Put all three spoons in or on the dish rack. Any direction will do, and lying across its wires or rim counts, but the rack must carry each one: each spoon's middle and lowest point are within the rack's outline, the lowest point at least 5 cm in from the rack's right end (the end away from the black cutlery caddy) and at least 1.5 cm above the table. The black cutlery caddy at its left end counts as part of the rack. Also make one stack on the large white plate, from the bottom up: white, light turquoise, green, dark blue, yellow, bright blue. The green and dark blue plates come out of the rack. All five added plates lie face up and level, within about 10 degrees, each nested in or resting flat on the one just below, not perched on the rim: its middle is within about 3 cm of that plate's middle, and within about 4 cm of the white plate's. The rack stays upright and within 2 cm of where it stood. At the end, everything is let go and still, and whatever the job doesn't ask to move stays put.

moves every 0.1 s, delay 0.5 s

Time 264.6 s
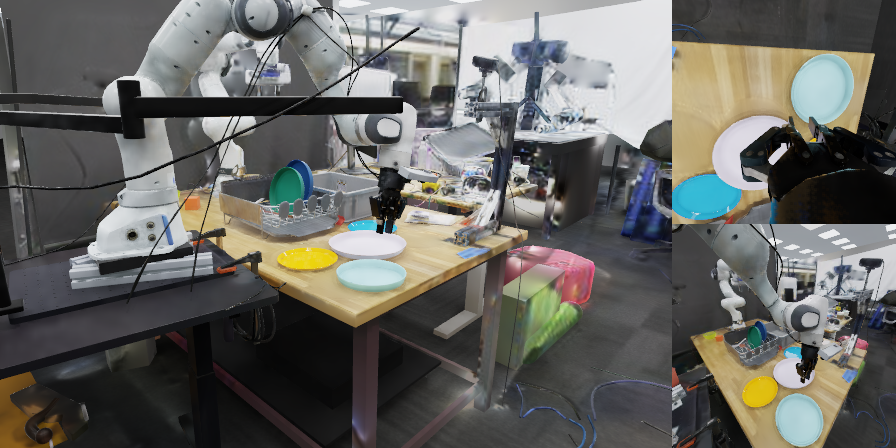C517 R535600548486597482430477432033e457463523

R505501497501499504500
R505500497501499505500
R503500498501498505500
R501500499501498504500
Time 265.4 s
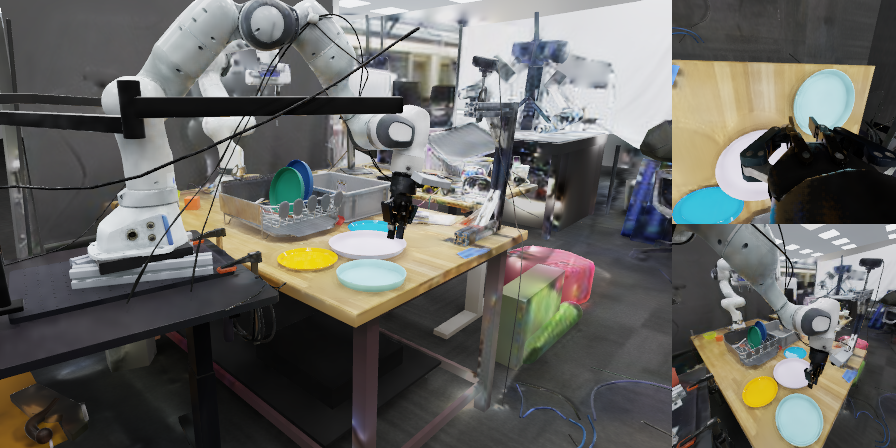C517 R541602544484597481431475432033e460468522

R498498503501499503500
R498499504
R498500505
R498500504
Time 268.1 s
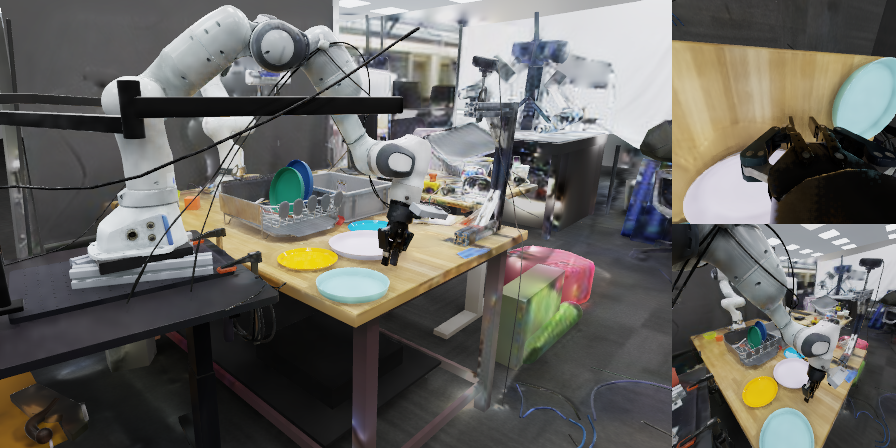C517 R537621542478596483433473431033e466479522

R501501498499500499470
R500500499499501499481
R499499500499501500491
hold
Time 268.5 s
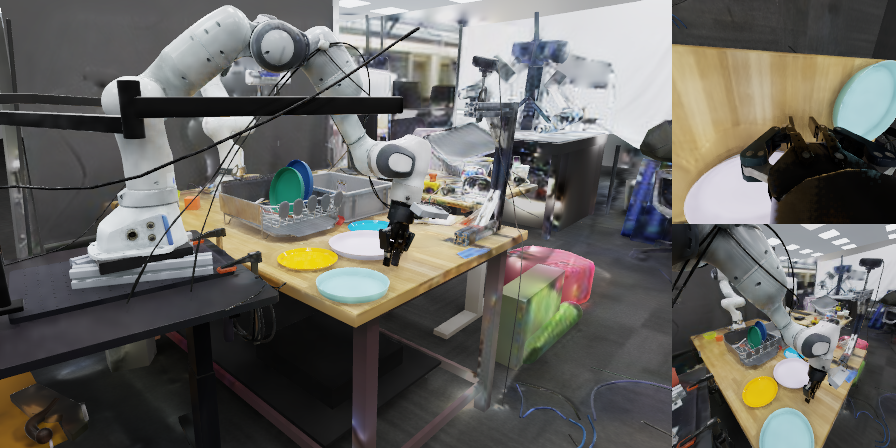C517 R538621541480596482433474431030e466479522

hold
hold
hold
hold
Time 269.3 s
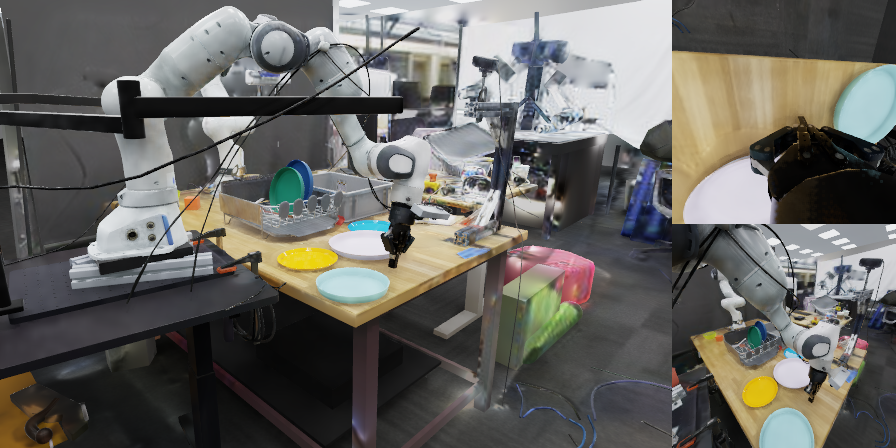C517 R538622540481596481432474431000e466479521

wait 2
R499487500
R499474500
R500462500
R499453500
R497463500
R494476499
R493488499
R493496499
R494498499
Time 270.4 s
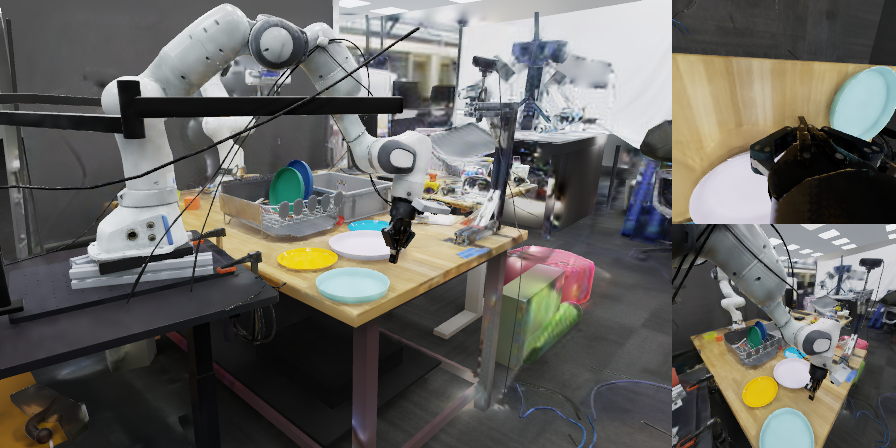C517 R540615540481596480432473431000e465476522

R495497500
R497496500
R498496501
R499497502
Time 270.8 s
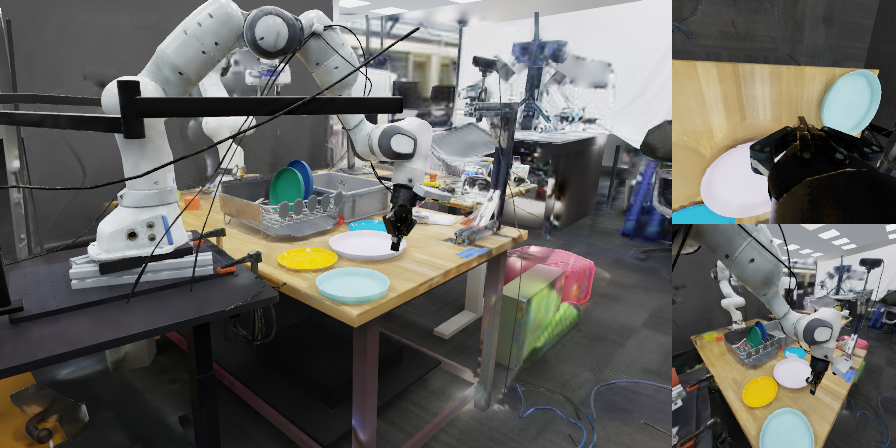C517 R540610540482596479433473431000e463472521

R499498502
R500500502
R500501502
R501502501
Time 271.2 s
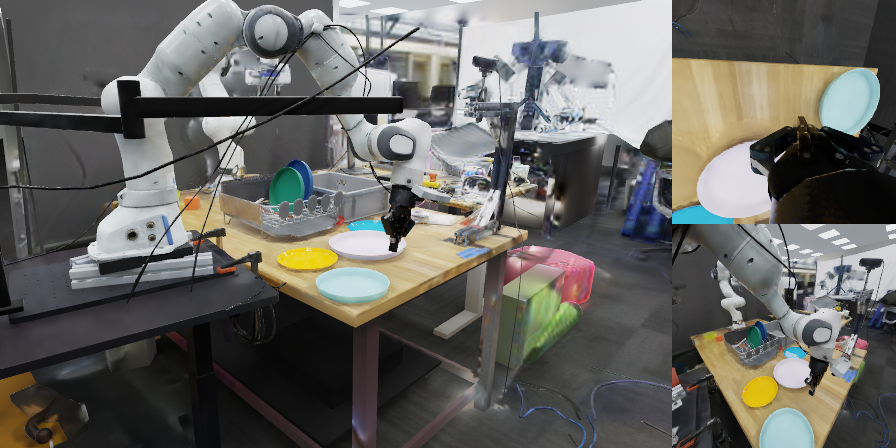C517 R539609540481596480432472432000e463472521

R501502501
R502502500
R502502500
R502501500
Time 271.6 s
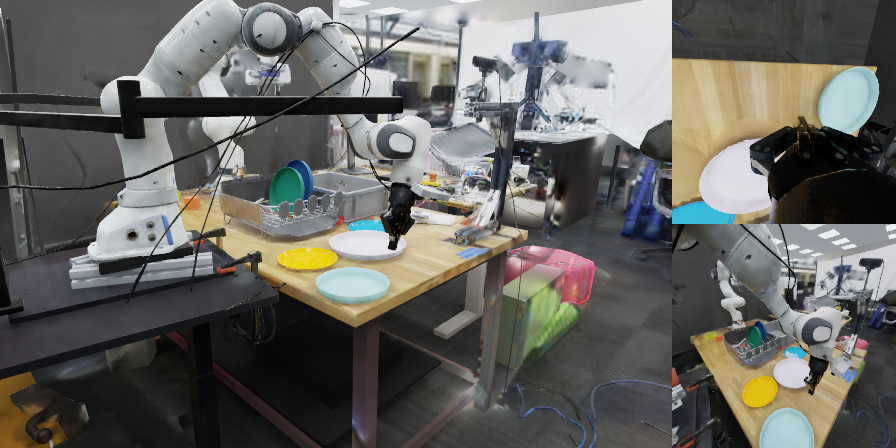C517 R538608540481596481432473432000e462471520

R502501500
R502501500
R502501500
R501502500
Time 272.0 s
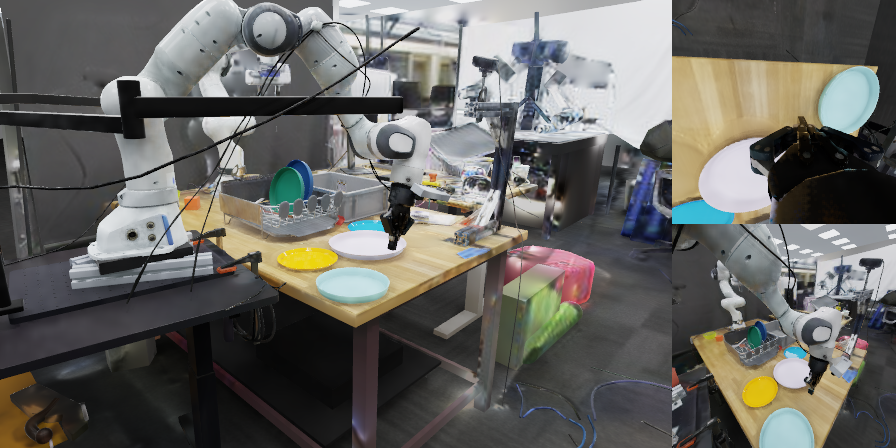C517 R538609540481596481433473431000e462471520

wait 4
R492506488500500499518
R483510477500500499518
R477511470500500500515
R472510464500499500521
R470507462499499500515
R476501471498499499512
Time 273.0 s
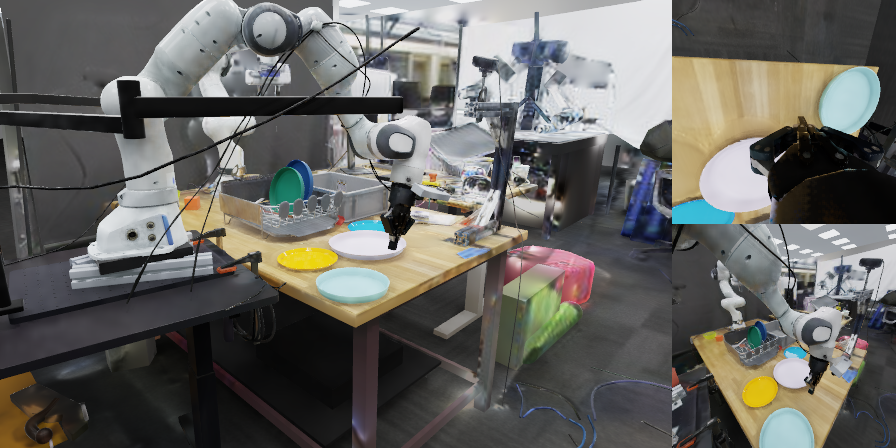C517 R538609540481596482432474431003e462471520

R481503479498498499500
R487506486498497499500
R491507491497497499500
R494508492497497499500
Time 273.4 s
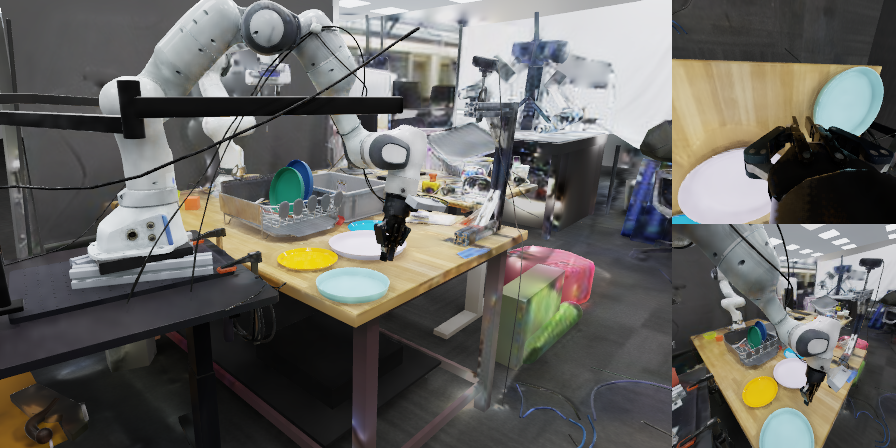C517 R532616531480597484431475432030e462470517

R497507493497498499500
R499507494497498499500
R500506495497498499500
R501505495497498499500
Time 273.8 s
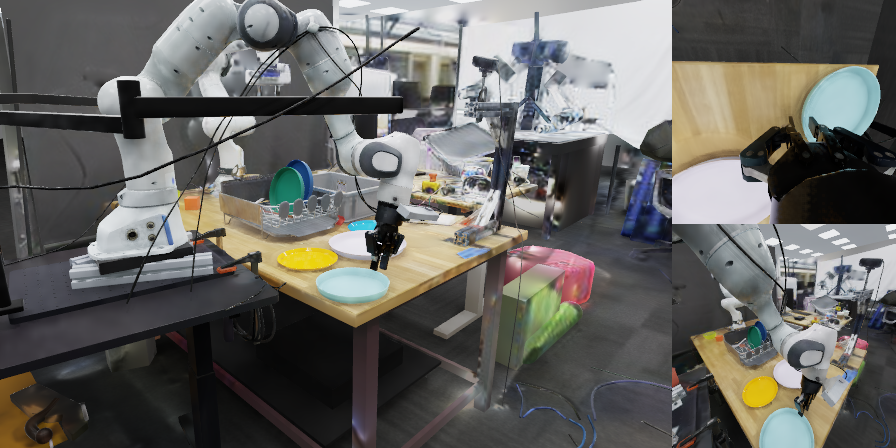C517 R528618527480597484431475432033e462469515

R502503496497498499500
R502501496497498498500
R503501496497498498500
R502500496497498499500
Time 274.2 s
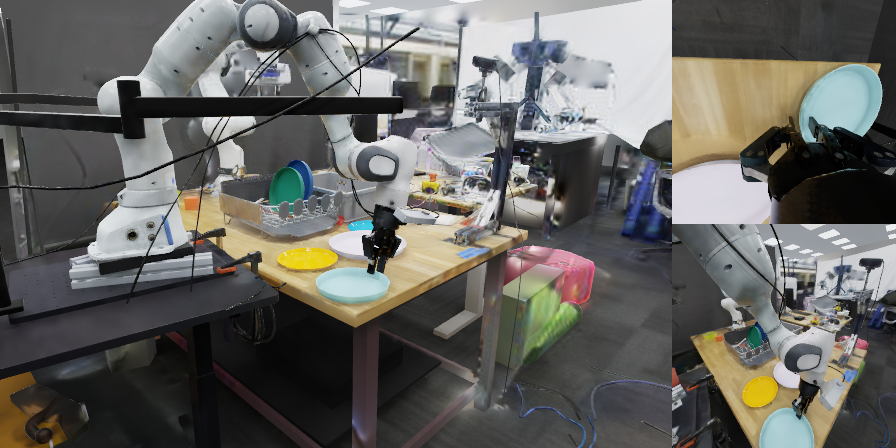C517 R526620526480597484431475432033e462469514

R501500497497499499467
R501500499498500499467
R500500500499501500470
R500500500499501500480
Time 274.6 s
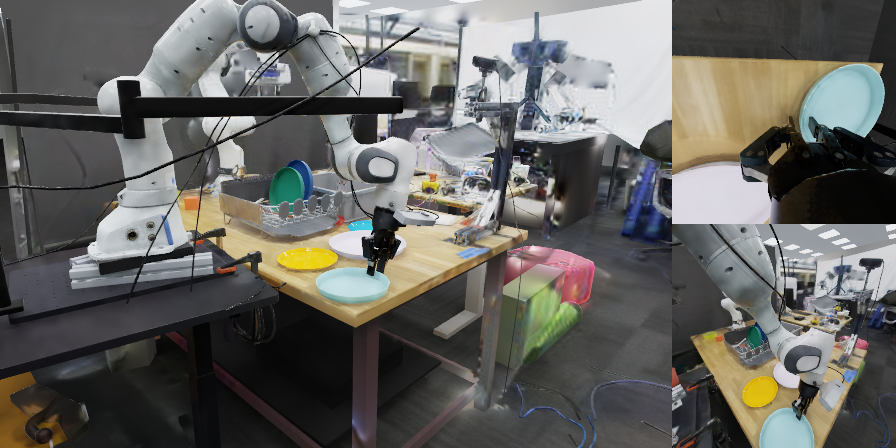C517 R526621525480597484432475431033e462470514

R500500500500500500490
hold
hold
hold
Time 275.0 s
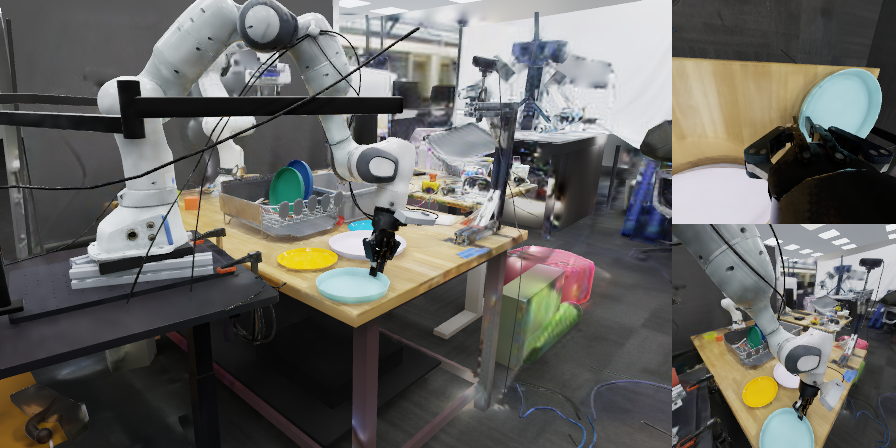C517 R526621524482597482433474431014e462470514

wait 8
R500488500
R500475500
R500463500
R498453500
R494459500
R491470501
R489482502501500503497
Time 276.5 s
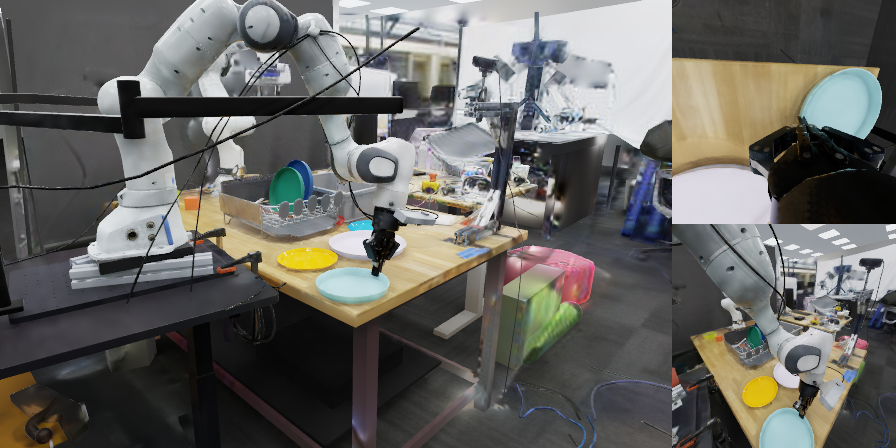C517 R526621525482597482432474431003e462469515

R488490502501500503497
R489493503501500503497
R492493503502501503497
R496493502
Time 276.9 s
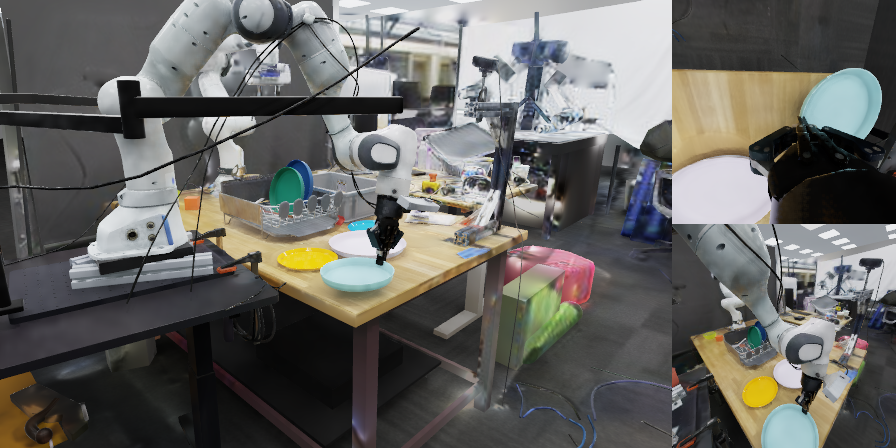C517 R529611524485597481432475431002e459464515

R499494501
R500497500
hold
hold
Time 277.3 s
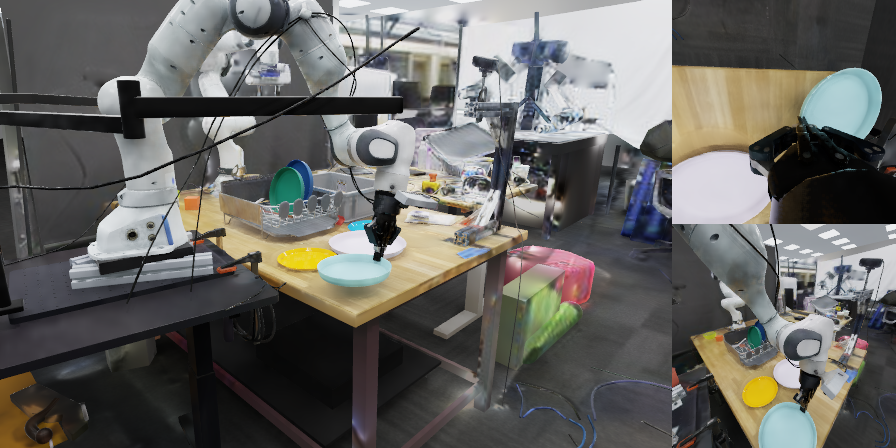C517 R527610524482596480433474431002e458462514

R500502501
hold
R502501500
R502501500
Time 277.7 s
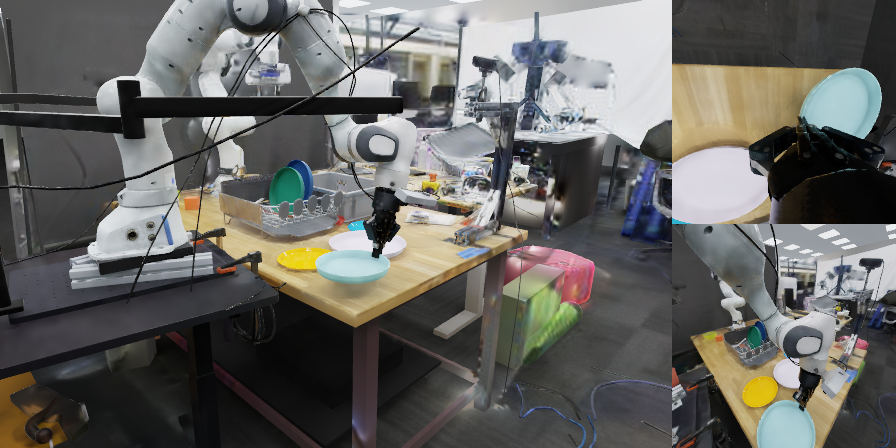C517 R526608524481597482432474431002e457461514

R502501500
R502501500
R502501500
R502501500
R502501500
R502501500
R502501500
R502501500
R502501500
R501501500
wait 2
R505502514500498500497
R510501529500497500497
R513501542499495500497
R510501535499496500497
R510501536499497500497
R511502536499498500497
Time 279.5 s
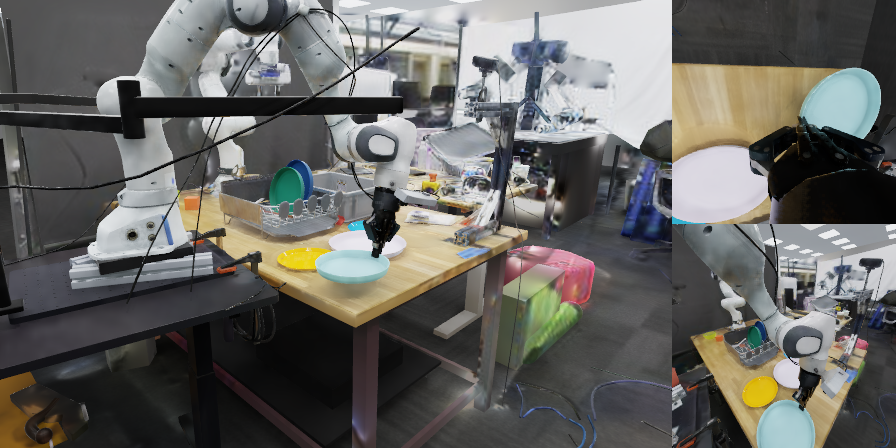C517 R526608525481597482432474431002e457462514

R513501540
R511502531
R510502534499499500497
R511502537
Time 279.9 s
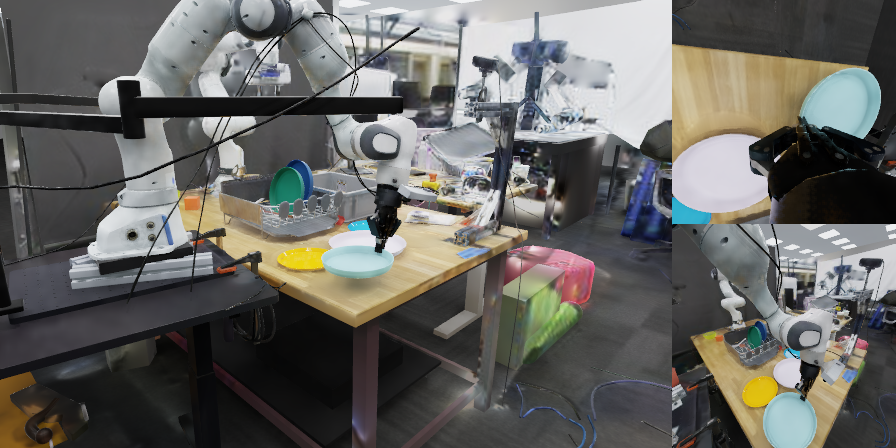C517 R529608536483597482437475427002e458464518

R512502542499498500497
R509502533
R509502535498499500497
R509502537498499500497
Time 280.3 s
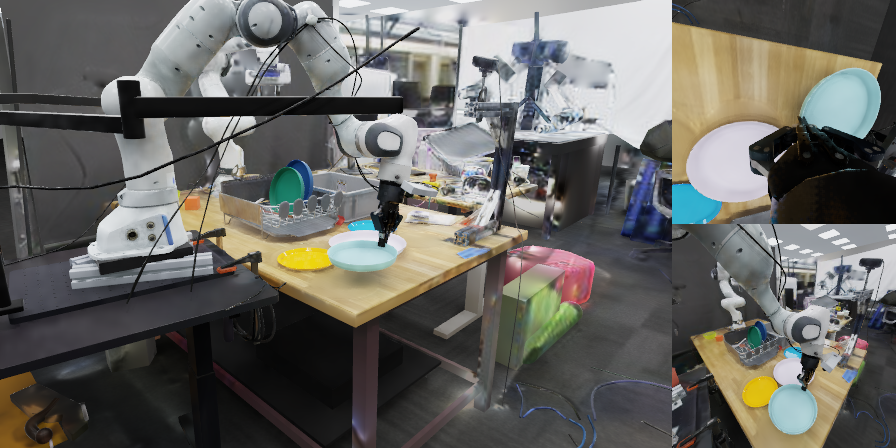C517 R532608547484597481439475425002e460467522

R510502543498498500497
R508502533
R507503535498498499497
R507503536499498499497
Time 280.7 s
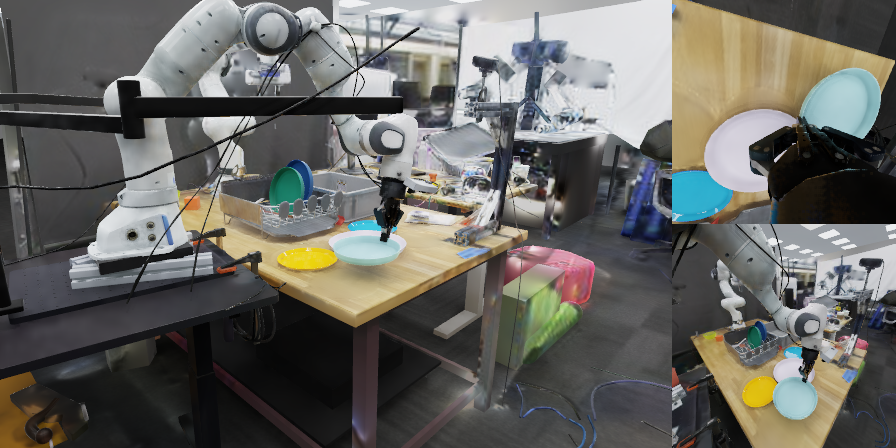C517 R534608558484597481442475422002e461471527

R507502542499497499497
R506502532
R503502534498496499497
R502503536498495499497
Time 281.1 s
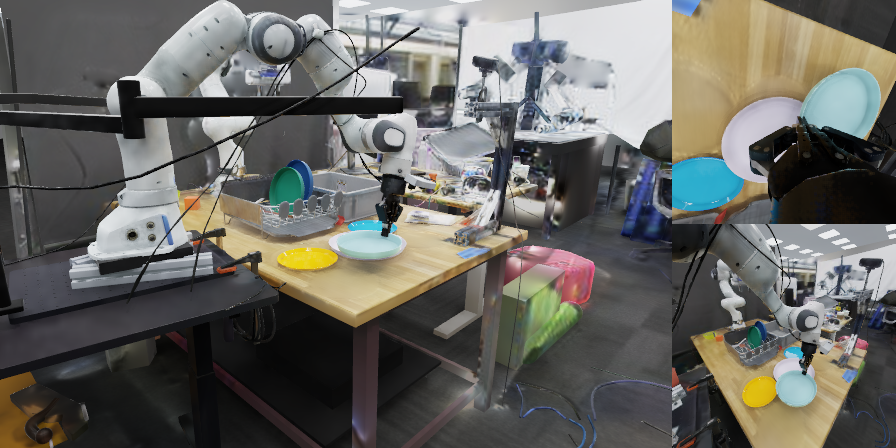C517 R536608569485597480445475420002e462475532

R501502542498494499497
R502502531497495499497
R501503532497495499497
R501504534497495499497
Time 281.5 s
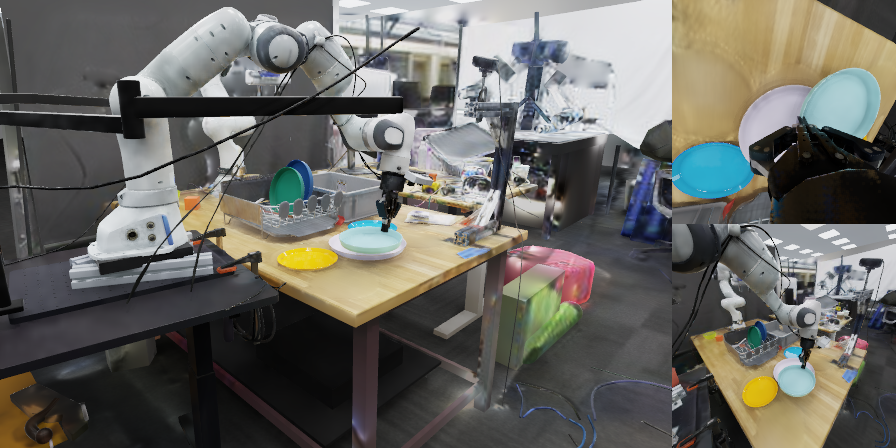C517 R536607579486597481448476418002e462478536

R501504538498494498497
R502504529498495498497
R503510523497495498497
R504515517497496498497
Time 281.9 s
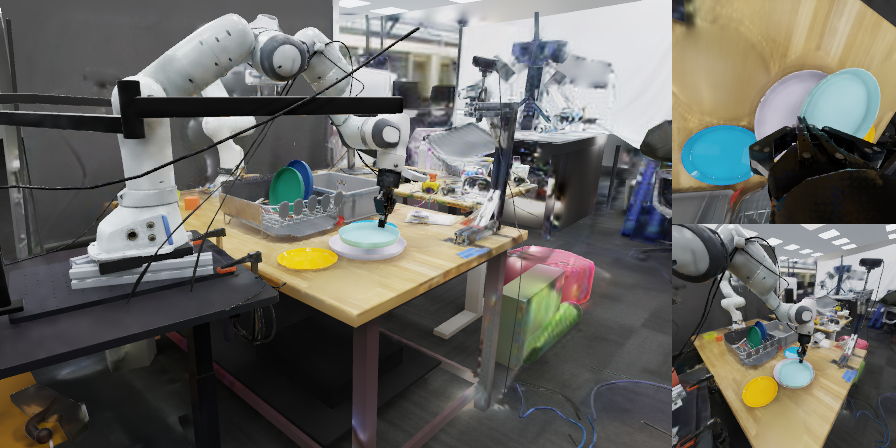C517 R535607592486597480453476415002e461483542

R506515511497497498497
R507518505497497498497
R507519501497498498497
R508518498498498498497
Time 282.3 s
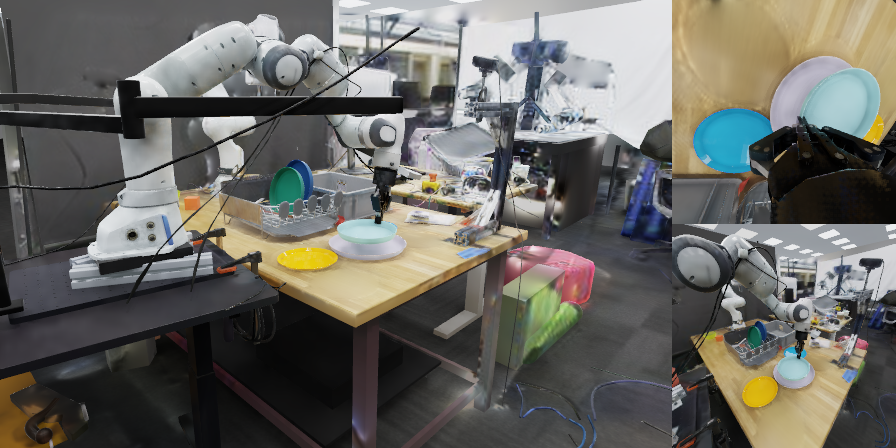C517 R532608603487597480457476413002e460488547

R507513497498498498497
R507511497498498497497
R508510498498498497497
R508510498498498497497
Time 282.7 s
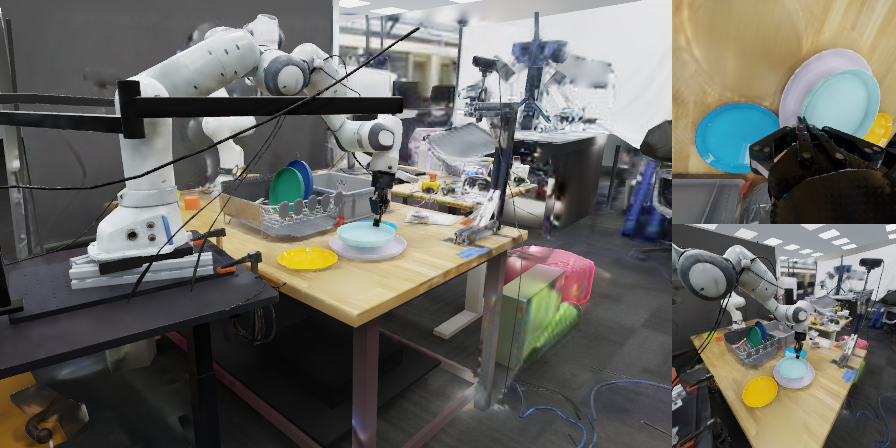C517 R532612606487597479458476412002e460492549

R508509499498498497497
R508509499498498497497
R507510499498498496497
R507509499498498496497
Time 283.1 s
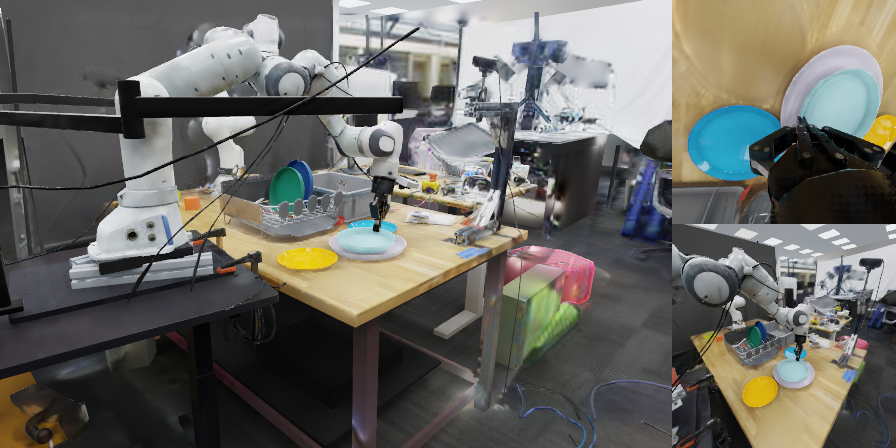C517 R532616606486597479459475412002e461496550

R507508499498498496497
R508506500498498496497
R508505500498498496497
R508505499498498496497
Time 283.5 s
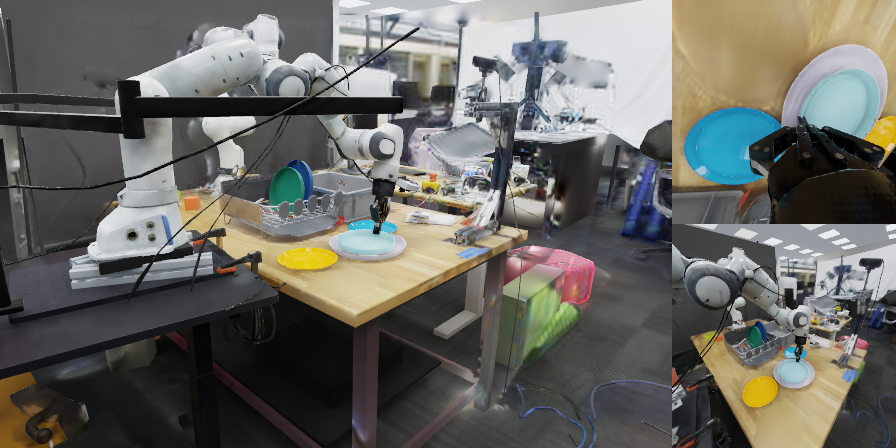C517 R532618606486597479459475412002e461497550

R507505499498498496497
R507505499498498496514
R506504500498499497514
R505503500499500497513
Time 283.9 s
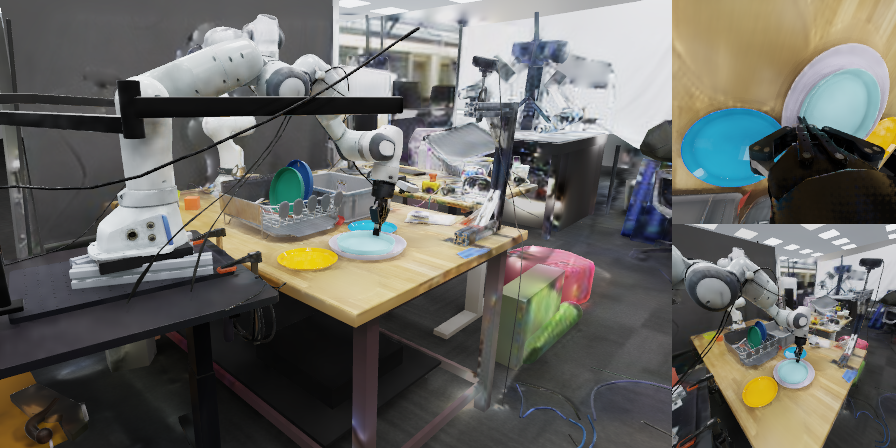C517 R532619606486597479459475412002e461498550

R504501500
R502500499
hold
hold
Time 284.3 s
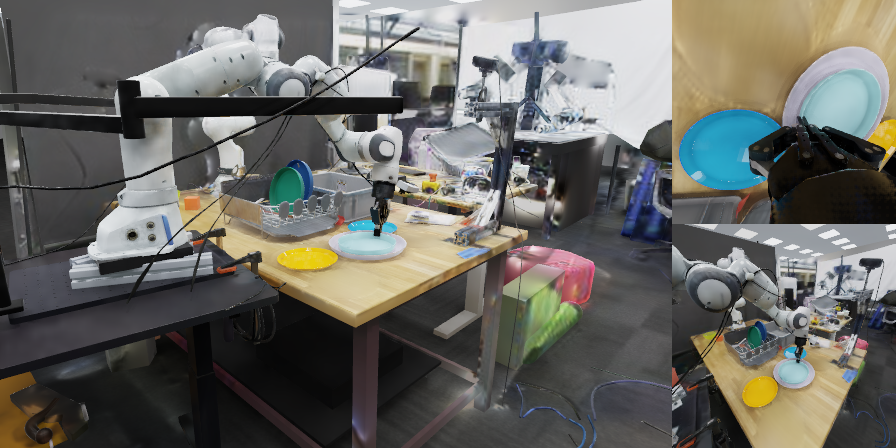C517 R533620606488597477460475412013e461499551

hold
hold
hold
hold
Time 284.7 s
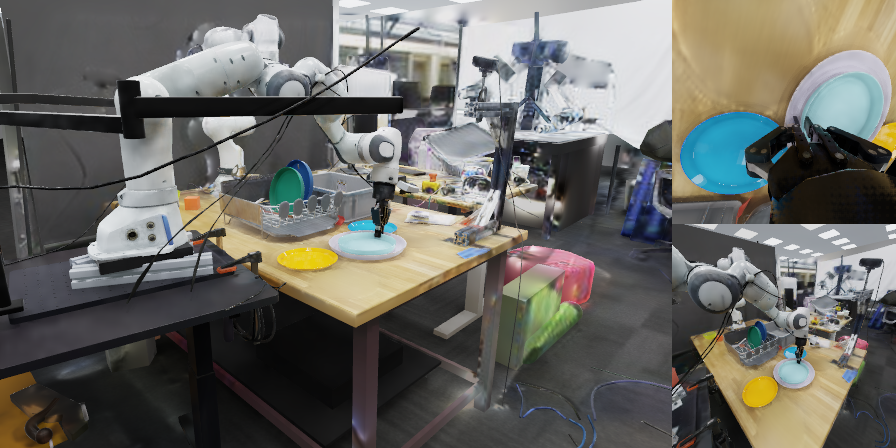C517 R534621606490597477460475412016e461500551

hold
hold
hold
hold
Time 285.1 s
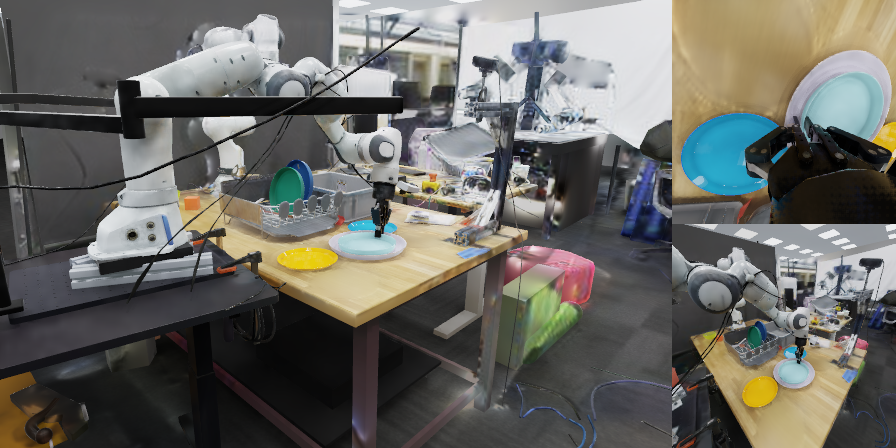C517 R534621606490597477459475412016e461500551

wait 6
R500486502
R501472504
R495454508501501498500
R485440511502501496500
R466438514504502491500
R465454510504502492500
R452459507504502488500
R443461506505503484506
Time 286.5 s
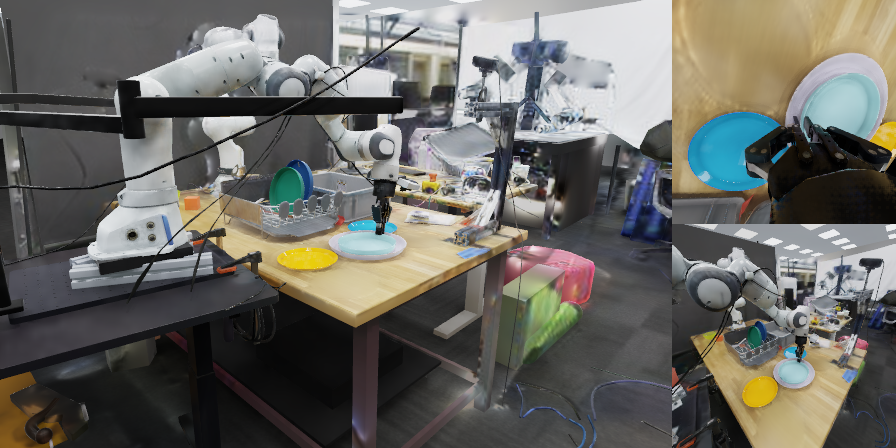C517 R536616607492597478459476412016e460495551

R436458508507503480506
R430452508508503479507
R429447507508503477500
R430447507508504477500
